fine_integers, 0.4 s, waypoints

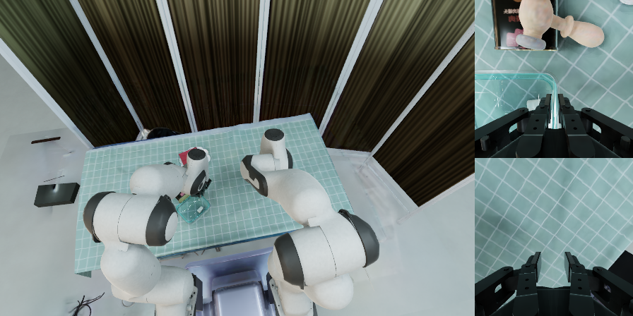R 413 -189 199, -1 0 -100, -75 -66 1, 30. L 418 130 84, -6 9 -99, 65 -76 -11, 9. Camera -114 -23 1216, 54 -3 -84, -9 -100 -1
41256,-18889,19910,28571,-13007,-126,3026,41761,12962,8363,-28487,-10497,365,854

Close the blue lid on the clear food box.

41152,-18943,19999,28549,-13008,-103,3022,41746,13175,7494,-29496,-10822,-65,0
